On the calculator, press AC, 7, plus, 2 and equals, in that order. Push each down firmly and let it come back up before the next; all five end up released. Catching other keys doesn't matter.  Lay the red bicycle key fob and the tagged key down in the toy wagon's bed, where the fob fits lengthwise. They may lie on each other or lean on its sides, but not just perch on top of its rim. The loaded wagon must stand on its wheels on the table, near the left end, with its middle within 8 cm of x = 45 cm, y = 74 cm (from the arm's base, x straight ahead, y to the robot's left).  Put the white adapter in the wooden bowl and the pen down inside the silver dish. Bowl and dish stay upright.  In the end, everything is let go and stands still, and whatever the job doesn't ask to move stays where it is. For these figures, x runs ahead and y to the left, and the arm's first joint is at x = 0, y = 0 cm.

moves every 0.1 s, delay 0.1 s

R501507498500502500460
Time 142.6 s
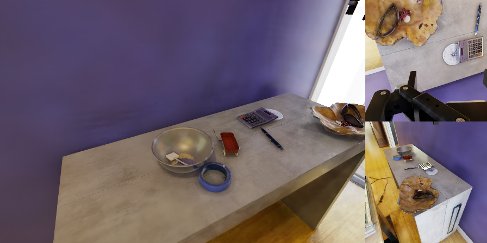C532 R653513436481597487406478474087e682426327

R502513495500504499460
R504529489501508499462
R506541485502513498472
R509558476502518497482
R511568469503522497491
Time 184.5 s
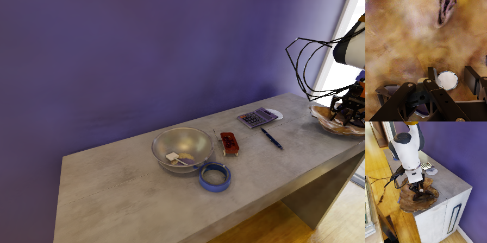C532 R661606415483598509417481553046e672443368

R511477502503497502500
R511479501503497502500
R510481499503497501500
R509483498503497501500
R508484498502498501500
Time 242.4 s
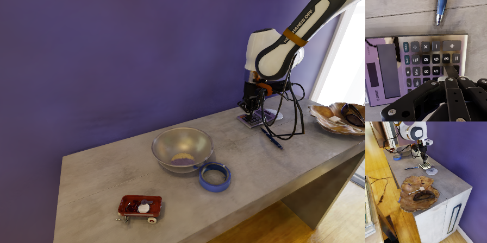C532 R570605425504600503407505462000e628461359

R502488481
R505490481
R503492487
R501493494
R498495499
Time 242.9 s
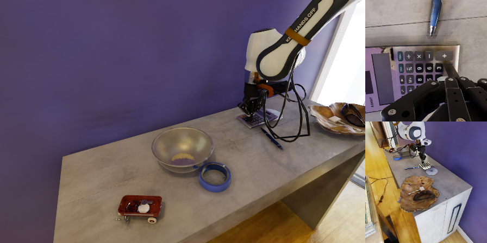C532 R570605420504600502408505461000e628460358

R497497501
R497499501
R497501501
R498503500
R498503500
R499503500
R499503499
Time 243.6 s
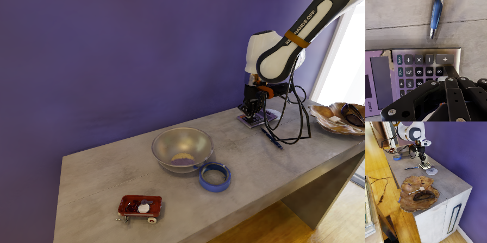C532 R570607420505600501408505461000e627461358

R500503499
R500504498
R500504498
R500504498
R500504498
R500504498
R500504498
R500504498
R500504498
R500504498
R500504498
R500504498
R500504498
R500504498
R500504498
R502500498
R503496498
R504491497
R505485496
R505479496501502500534
R505474496501502500534
R508463491500502500531
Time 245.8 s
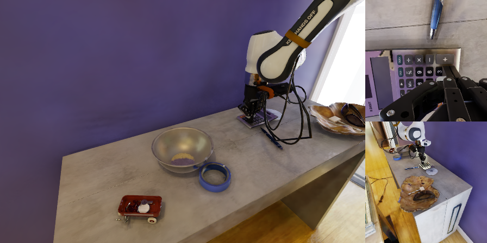C532 R570606420504600502408505461008e628460358

R511455485500502499522
R521458466500506500513
R529464447499510501500
R536474434499512501500
R538481429499513502500
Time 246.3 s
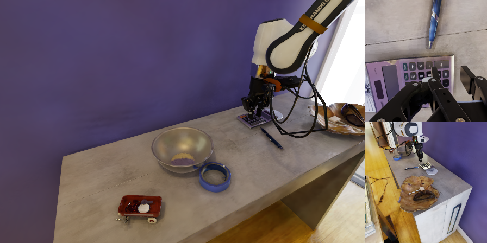C532 R573597413503600502406503466034e632452353

R534488437499512503500
R529493447499511503500
R519496466499508503500
R510498481499506502500
R503496491499504502500
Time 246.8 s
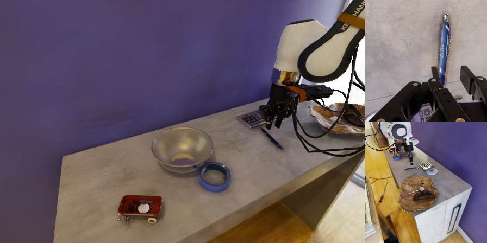C532 R583598394501600501403502476034e638444346

R499493495499504502500
R498492496500503501500
R498492497
R498492497
R498492497
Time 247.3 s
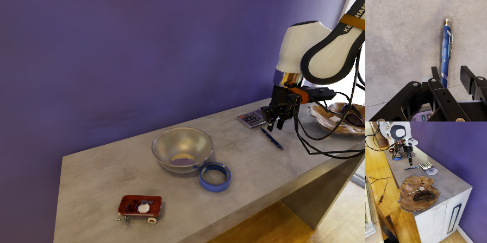C532 R584599393501600501402501478034e638444346

R499492497
R500493498
R502495498
R503497499
R503499499
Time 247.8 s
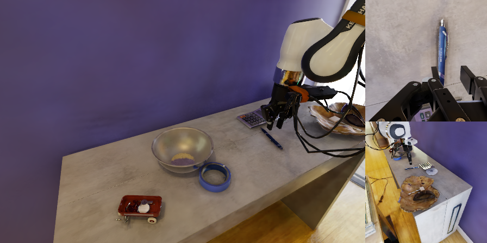C532 R583597393500600501402500479034e639443345

hold
hold
hold
hold
hold
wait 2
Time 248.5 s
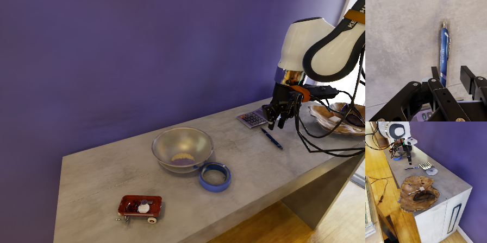C532 R584597392500600501402500480034e639443344

hold
R498508502
R498517503
R499523504
R498529505
R496529506500500501500
R494528507
R493525508
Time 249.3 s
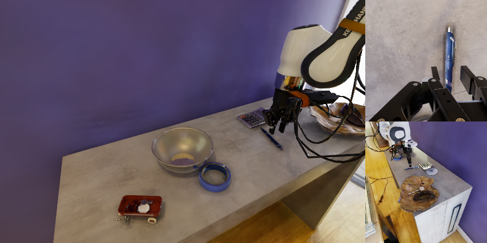C532 R585602392502600500402502481034e636445346

R493522508
R493519508
R493517507501498502500
R494515507501498503500
R494514507501498503500
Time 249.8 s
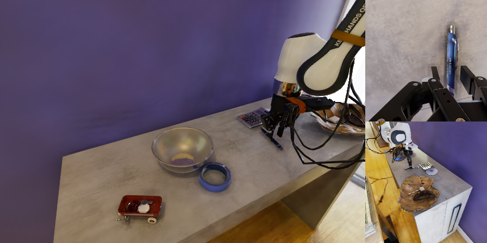C532 R585606392502600499402502482034e633448347

R495513506
R495512506
R495510506
R494509506
R494509506
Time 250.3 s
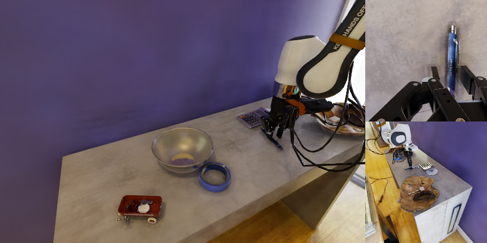C532 R585608392502600500402502481034e633449348

R494508506
R496508505500499501466
R498507504500500501466
R498504502500500500469
R499501501500500500479
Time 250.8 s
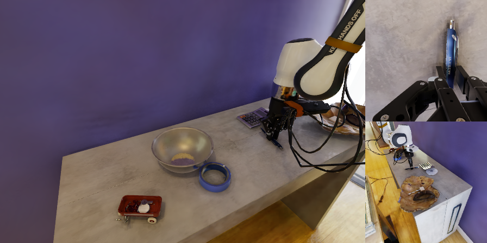C532 R584609393500600500402500480021e632451350

R499500499500500500487
R500500498500500500487
R501494498500500500487
R501488499
R501473499
R501458499
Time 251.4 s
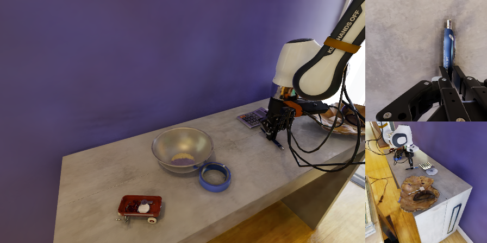C532 R583609394499600500402500480013e632450350

R500438497
R500423494
R483423486500492498490
R468430478500484498490
R448452472500476497490
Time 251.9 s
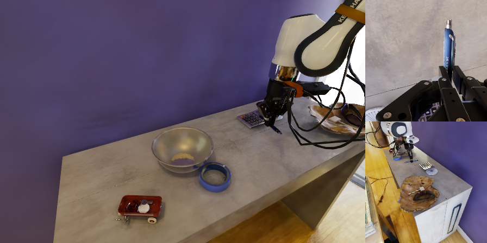C532 R577592394497600500403498476013e638443345

R433472470501471497490
R424488472501468497490
R419498475502467497490
R417503479502466496490
R415505482502466496490
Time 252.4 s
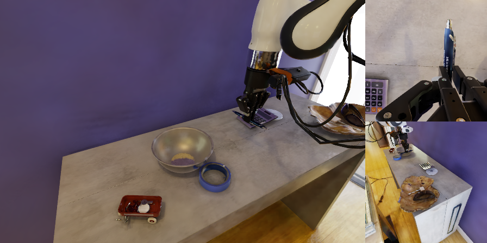C532 R550581381496600498418496443013e635444340

R413504483503466496490
R411503484503467497490
R411503485503467497490
R411503485504467497490
R419506489504470497490
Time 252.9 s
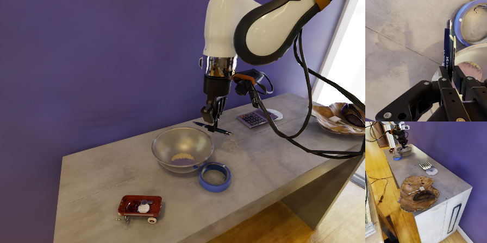C532 R519582370497600497449495414013e621458342

R426509491504472497490
R447521498505481497490
R465532504505489498490
R482537508505495498490
R493535509505497497490
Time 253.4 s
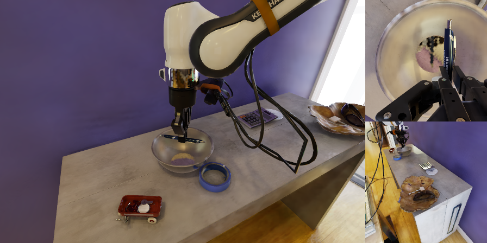C532 R498588364498600496473495404013e608478342

R497526509505498498490
R498519508505499499490
R498512508506499499490
R499509507506499499490
R499506508506499499490
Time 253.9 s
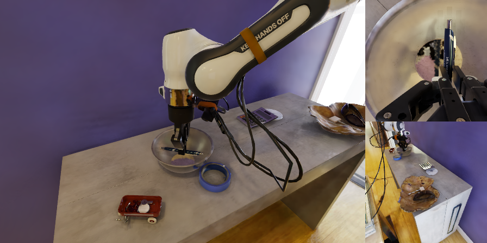C532 R497599364499600495474495404013e606487343

R498505507506499499490
R498502508506499499490
R498500508506499500490
R498498507506499500490
R498497507506499499490
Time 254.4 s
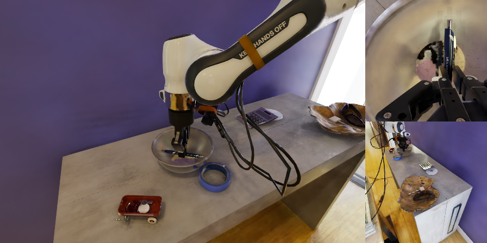C532 R498602364499600495474495404013e605488343

R499496507506499499490
R499496507506499499490
R500497506505499499490
R500498504504500499490
R501498502
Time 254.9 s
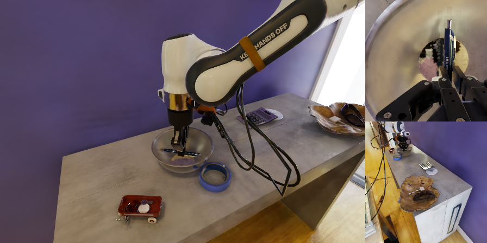C532 R497601366499600498476498403013e605489342

R501499501
R502499501
R502499501
R502499500
hold
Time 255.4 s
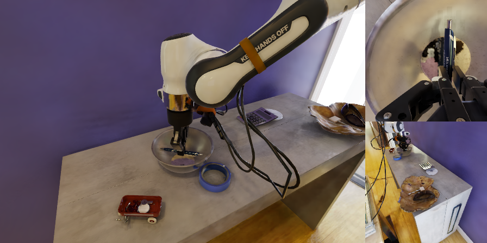C532 R497601366500600501475500403013e605489341

R501499499
R501499499
R501499499
R501499499
R501499499499500500520
R501499499499500500520
R501499499499500500520
R501499499499500500511
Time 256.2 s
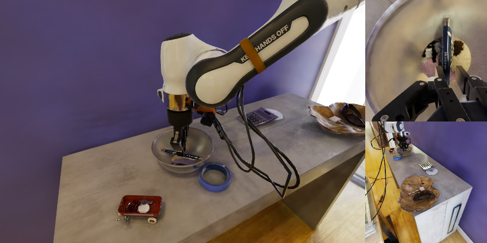C532 R497601366500600501475501403026e605489341

R502493499
R503488499
R504475498
R507466497
R513452495
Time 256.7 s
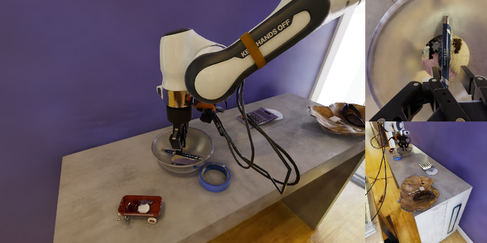C532 R496598367499600501475501403033e606486341

R519443494
R535440489
R550441485
R560453482
R565463481
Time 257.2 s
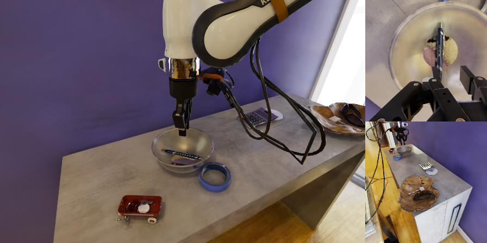C532 R501578365499600501476501403033e612471340

R559474482
R550482484
R537489487
R525494489498501502500
R514498492498501503500
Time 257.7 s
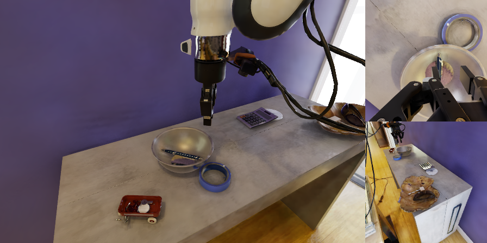C532 R518568362502600502476502403033e623453338

R507500494498502503500
R503501495498502503500
R501501496498502503500
R499501496498501504500
R500500497498501503500
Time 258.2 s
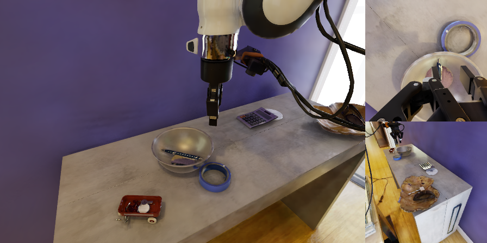C532 R520568361502600501475502403033e625451337

R501499498
R501499499
hold
hold
hold
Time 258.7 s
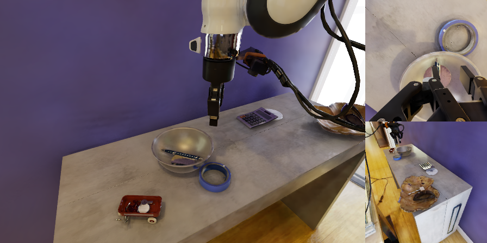C532 R521567360500600500474500403033e626450337

hold
hold
hold
hold
hold
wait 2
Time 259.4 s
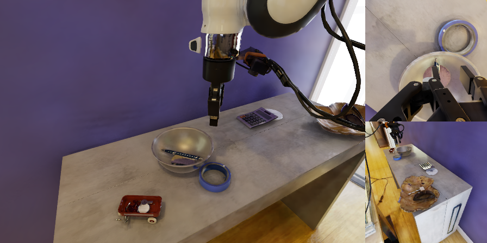C532 R521567360500600500475500403033e626450337

hold
hold
hold
hold
hold
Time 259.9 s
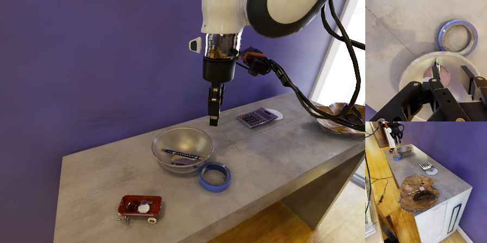C532 R521567360500600500475500403033e626450337

done
